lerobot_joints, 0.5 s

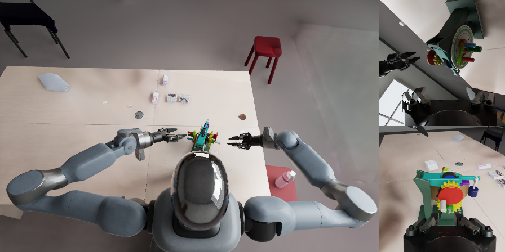R joints -18 9 -28 103 54 -6 -49, 433 -195 191, 24 80 -55, 96 -29 0, 28. L joints -56 -10 99 -127 70 -15 -5, 429 68 290, 46 -78 -42, 64 62 -45, 80. Camera -116 27 1247, 52 0 -85, 2 -100 1
{"right_j1.pos": -17.9, "right_j2.pos": 9.3, "right_j3.pos": -28.1, "right_j4.pos": 103.0, "right_j5.pos": 53.8, "right_j6.pos": -5.8, "right_j7.pos": -49.1, "right_grip.pos": 28, "left_j1.pos": -55.6, "left_j2.pos": -10.4, "left_j3.pos": 98.8, "left_j4.pos": -127.4, "left_j5.pos": 70.1, "left_j6.pos": -14.8, "left_j7.pos": -5.3, "left_grip.pos": 77}

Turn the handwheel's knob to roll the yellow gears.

{"right_j1.pos": -17.9, "right_j2.pos": 8.6, "right_j3.pos": -27.9, "right_j4.pos": 103.0, "right_j5.pos": 53.9, "right_j6.pos": -5.6, "right_j7.pos": -49.5, "right_grip.pos": 28, "left_j1.pos": -55.6, "left_j2.pos": -10.4, "left_j3.pos": 98.8, "left_j4.pos": -127.4, "left_j5.pos": 70.1, "left_j6.pos": -14.8, "left_j7.pos": -5.3, "left_grip.pos": 77}
